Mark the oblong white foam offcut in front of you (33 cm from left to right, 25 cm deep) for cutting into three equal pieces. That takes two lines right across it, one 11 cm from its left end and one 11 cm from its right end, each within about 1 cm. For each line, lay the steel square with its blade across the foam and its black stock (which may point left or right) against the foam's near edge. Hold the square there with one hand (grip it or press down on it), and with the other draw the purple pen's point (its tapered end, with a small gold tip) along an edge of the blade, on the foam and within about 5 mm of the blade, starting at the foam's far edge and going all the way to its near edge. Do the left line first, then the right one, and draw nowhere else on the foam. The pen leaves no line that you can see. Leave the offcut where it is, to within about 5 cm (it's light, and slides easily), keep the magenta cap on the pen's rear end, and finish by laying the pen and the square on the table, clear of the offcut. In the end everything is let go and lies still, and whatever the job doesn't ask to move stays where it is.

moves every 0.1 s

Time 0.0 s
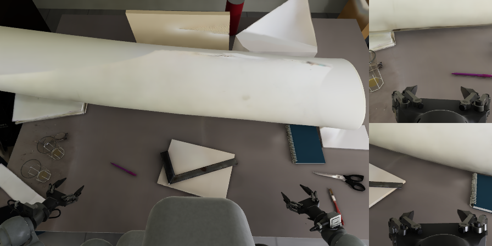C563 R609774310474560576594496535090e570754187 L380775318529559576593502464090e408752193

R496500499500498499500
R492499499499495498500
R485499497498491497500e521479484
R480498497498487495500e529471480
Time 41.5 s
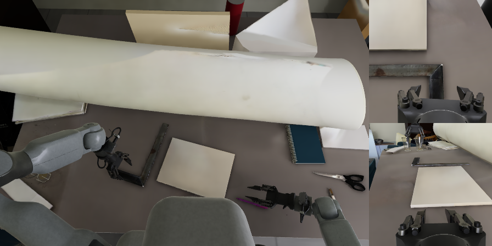C563 R567791309414542529532500595042e625712209 L433782329531593483465495406075e373654287

done
